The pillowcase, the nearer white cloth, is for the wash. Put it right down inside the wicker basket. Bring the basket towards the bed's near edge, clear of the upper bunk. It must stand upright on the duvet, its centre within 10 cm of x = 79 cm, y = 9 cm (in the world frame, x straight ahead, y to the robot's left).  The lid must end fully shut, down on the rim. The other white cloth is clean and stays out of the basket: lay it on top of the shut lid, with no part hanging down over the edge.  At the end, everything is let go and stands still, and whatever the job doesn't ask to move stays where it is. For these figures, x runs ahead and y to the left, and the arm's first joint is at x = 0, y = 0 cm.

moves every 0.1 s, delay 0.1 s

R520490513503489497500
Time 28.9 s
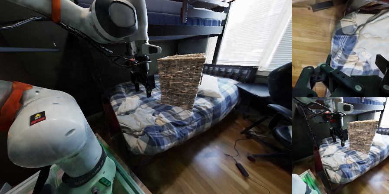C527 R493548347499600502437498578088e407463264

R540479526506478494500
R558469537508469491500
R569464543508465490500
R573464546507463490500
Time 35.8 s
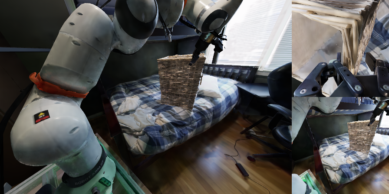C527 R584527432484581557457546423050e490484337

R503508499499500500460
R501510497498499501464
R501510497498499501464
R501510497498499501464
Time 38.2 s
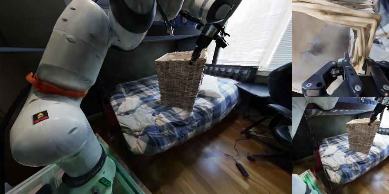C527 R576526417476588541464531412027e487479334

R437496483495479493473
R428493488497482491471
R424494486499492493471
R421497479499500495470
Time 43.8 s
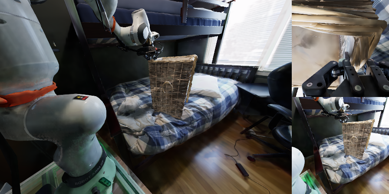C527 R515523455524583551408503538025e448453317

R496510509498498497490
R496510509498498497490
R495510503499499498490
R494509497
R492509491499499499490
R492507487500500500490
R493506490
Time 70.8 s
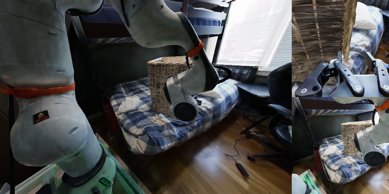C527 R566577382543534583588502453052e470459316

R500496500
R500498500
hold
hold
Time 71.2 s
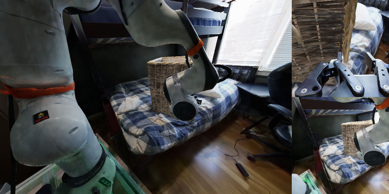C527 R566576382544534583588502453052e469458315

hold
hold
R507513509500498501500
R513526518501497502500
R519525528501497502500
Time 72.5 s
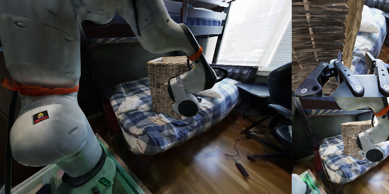C527 R573580393542533584589500455052e476464323

R537507502494500491500
R544506500493500488500
R548505497492500485500
R538507498493500489500
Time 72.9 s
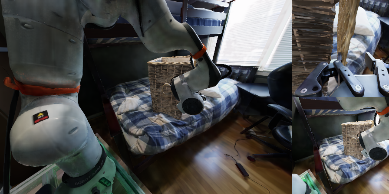C527 R582578392546532582588488455053e477466325

R527509500495500493500
R516511502497499497500
R511511503
R509510502
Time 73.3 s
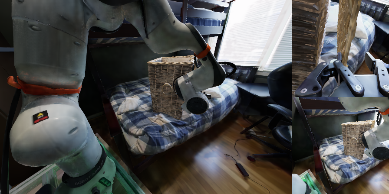C527 R586578392548532582588482455053e479468326

R509509502
R508509502
R505507502
R502504502
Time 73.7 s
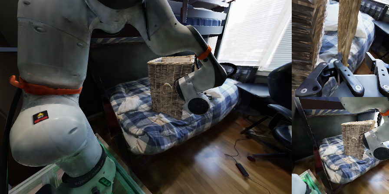C527 R589580392548533581588481456053e481469327

hold
R498498501
R498497501
R497497501
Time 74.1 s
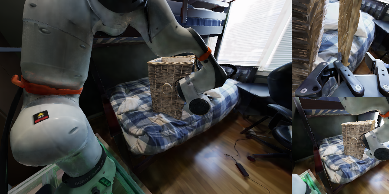C527 R589581392548534581588480456053e481470328

R498497500
R498497500
R498497500
R498498500
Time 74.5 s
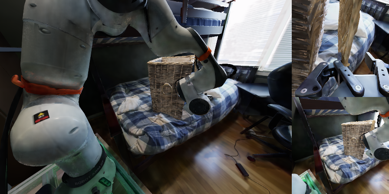C527 R589581392548533581588480456053e481470328

R498498499
R498498499
R498499499
R498499499
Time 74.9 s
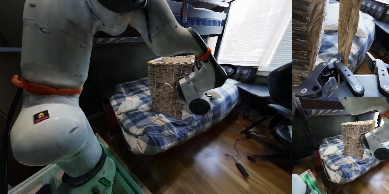C527 R589581392548533581588481456053e481470328

R498499499
R498499499
R498499499
R498499499
R504477497500500494495
R511456495501499487495
R524444490498498478494
R533440484495498472500
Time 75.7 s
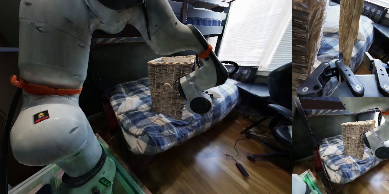C527 R592573392549529582587474457047e480468326

R537441481492498467495
R540442481490497464500
R539442484489496463494
R537440486488496462500
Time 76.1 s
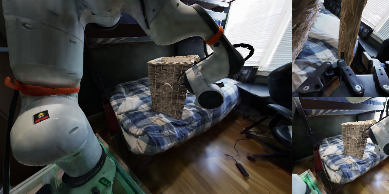C527 R601556386554519582575445463042e478465322

R533439489488495461495
R529438491488494461500
R525438493487493461495
R522437495487493460500
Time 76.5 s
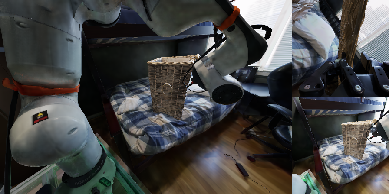C527 R608540382554509584552418475036e477464319

R518436497487492460500
R514435499486492461500
R511435501486491461500
R508434503485491461500
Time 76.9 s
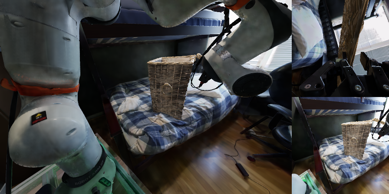C527 R612525380549503587521403491034e477462317

R506433504484490461500
R505432505484489462500
R504430506483488462500
R504428506482488463500
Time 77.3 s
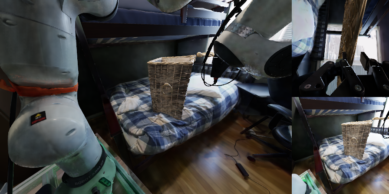C527 R612508379540503592488401508034e475461314

R503426506480489463500
R504423506480489463500
R500419508479490464500
R495417510478490464500
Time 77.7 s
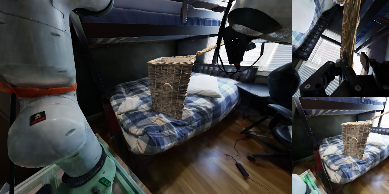C527 R610489380530511595456414524034e472459311

R486417515476490465500
R479417519475491465500
R470421525475492465500
R462424530475493465500
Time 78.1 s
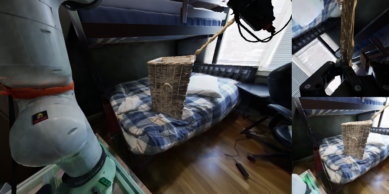C527 R603468382525527593430439537034e467456307

R452433536474494466500
R443441540474495466500
R434453544475496467500
R427464546475496468500
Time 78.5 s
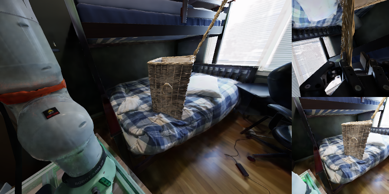C527 R589450390532545584414476545034e457452301

R420481547476497469500
R417494546476498470500
R416508545476499470500
R416518543475499470500
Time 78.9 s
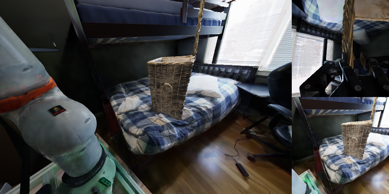C527 R566445403546555570413515546034e445450293

R420530539475501470500
R425538536475502470500
R432547533476504470500
R437552531476505470500
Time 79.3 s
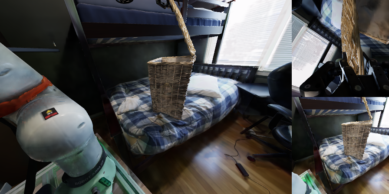C527 R541454415564556553423551539034e433450290

R443558528477506470500
R448561526478507470500
R455567521478508470500
R461569518479509470500
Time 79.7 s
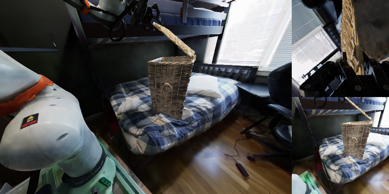C527 R523474424583544535446580527034e422452294

R470567514481509471500
R476563511483509473500
R485555510486508477500
R491549511489507481500
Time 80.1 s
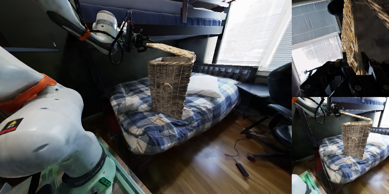C527 R514493426595524521472595515034e417453301

R497537511492505486500
R500529512494504491500
R503517511497502496500
R504508510
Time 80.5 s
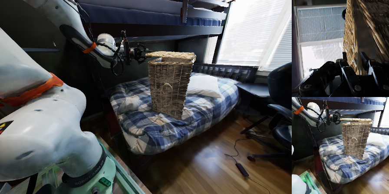C527 R511506427599507514492599506034e422452309

R504501510
R503497509
R502495509
R502495509
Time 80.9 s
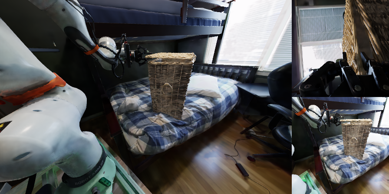C527 R511507427599507514492600506034e425452311

R502496509
R502497508
R501499506
R500500504
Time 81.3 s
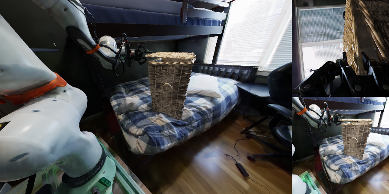C527 R512506429599508513491599507034e427452311

R499501501
R498501500
R498500499
R498500499
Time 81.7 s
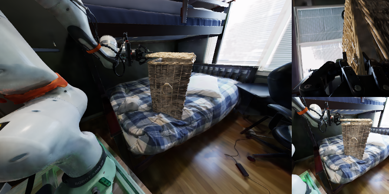C527 R512506429599509514490599506034e428452312

R498500499
R498500499
R498500499
R498500499
R498500499
R499500498
R499500498
R499500498
R499500498
R499500498
R499500498
R480505490
R460510482
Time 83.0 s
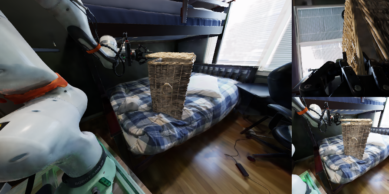C527 R511506430599509514490599506034e426452311

R442511475501500504500
R433508469503500506500
R436514472506500512500
R442525479508500518500
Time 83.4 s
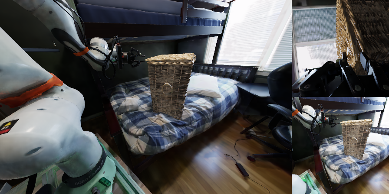C527 R492511424598516514483598508034e418453305

R457544492509499524540
R469558504509498527540
R477569512509499529540
R480576516508499530540
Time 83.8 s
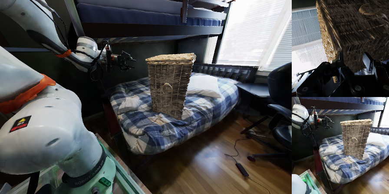C527 R479520422593532517466593514051e412454300

R477580519508500532532
R475582521507500533523
R473582521507501533513
R471582521506501533500
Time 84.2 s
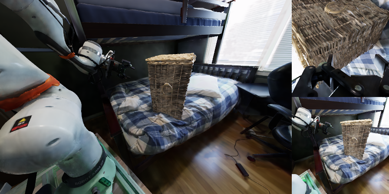C527 R471541427580556522440577521089e421452305

R470582521505501533500
R470582521505502534500
R470582521504502534500
R470581523503502533500
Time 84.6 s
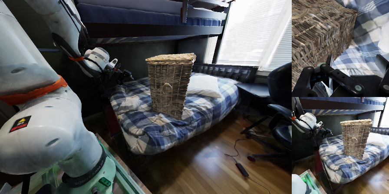C527 R462562432562575525421557524088e435452314

R470580524503502533500
R469580525502502533500
R472582523501502533500
R474584521500501533500
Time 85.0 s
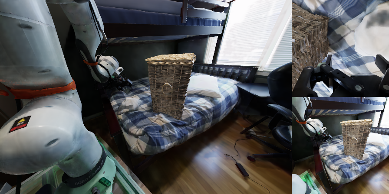C527 R456581436539588527409533526088e453457325

R479586516499501532500
R483588513499502532500
R487566510499502524500
R489545509500501516500
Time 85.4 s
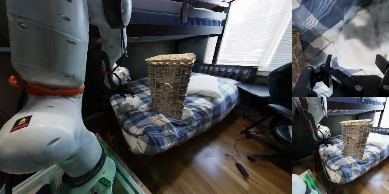C527 R453603438515596525404508526088e469467334

R489524509500501509500
R491510508501500505500
R493504506
R494504504
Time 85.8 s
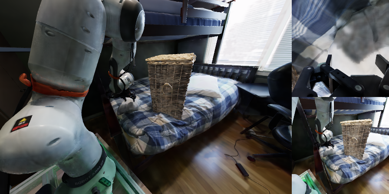C527 R452607440509597525404502527088e475473338

R495505502
R497506501
R499505501
R500504501
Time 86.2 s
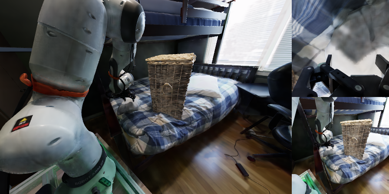C527 R450608440507597525404500526088e476473339

R501502501
hold
hold
hold
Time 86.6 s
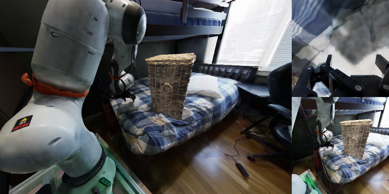C527 R450609441506597525404499527088e476474340

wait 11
R500501501
R499502503500499499500
R498504505
R497506507
R496506508500499500500
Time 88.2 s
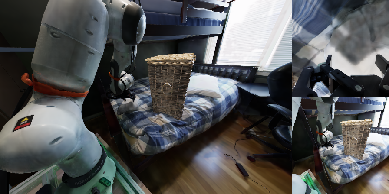C527 R450609441507596526403500526088e476474340

R496508508
R496510508500498501500
R495513508
R495514509
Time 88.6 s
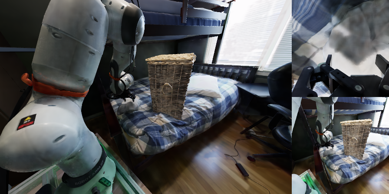C527 R450610442508596526403502525088e475475341

R494514508
R494514507
R495515506
R496516505
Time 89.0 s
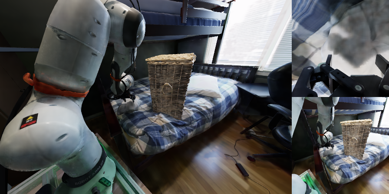C527 R449612444508596526403502524088e476477343

R496517504
R496516504
R496516504
R495516504
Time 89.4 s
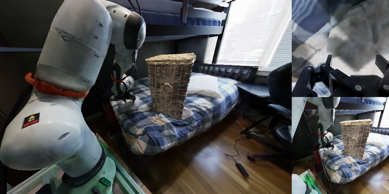C527 R449615444509596526403502524088e476478345

R495517504
R495517504
R495516504
R495516504
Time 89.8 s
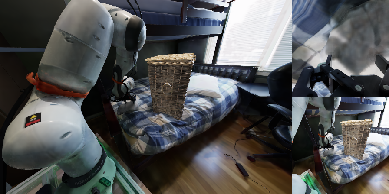C527 R450617444509596526403502524088e476480346

R495517504
R495517504
R495518503
R495517503
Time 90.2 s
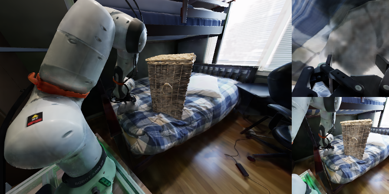C527 R450619444509596526403502524089e476481347

R494518502
R494521502
R500500500500500500500
hold
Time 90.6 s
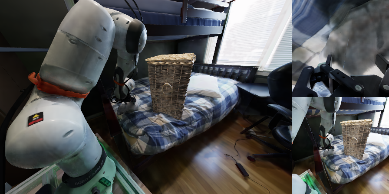C527 R450620444509596527403502524089e476481347

hold
hold
R499501499500500500460
R499501499500500500460
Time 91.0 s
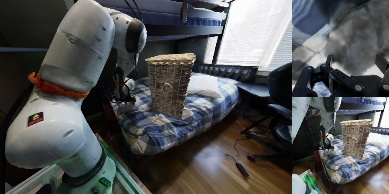C527 R450619445509596528403502524086e476481347

R500501499500500500460
R503504497499501500460
R506506495498501499460
R508508494498501499460
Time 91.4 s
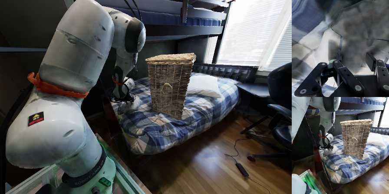C527 R448617446508595529403501523045e475480347

R508509494498501499460
R507510493497501500464
R506510493497501500464
R506510493497501500464
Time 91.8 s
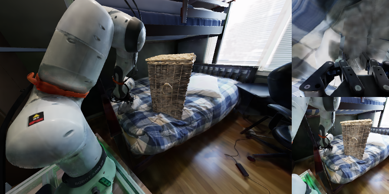C527 R448617446508595529403501523036e475480347

R506510493
R506510493
R506510493
R506510493
R506510493
R505510493
R505510493
R505510493
R505510493
R505510493
R505510493
R505510493
R505496493
R505482493
R506466493
R507453491
